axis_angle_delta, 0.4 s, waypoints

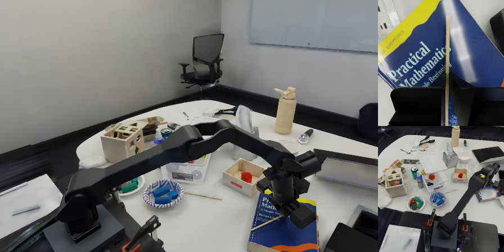R 489 -293 59, 25 -9 -96, -36 -93 0, 3. Camera -104 -474 646, 63 64 -44, 70 -72 -3

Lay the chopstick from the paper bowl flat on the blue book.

position: 0.0 -0.1 -0.2; rotation: -0.64 -0.76 0.11 0.1; gripper: 1.4
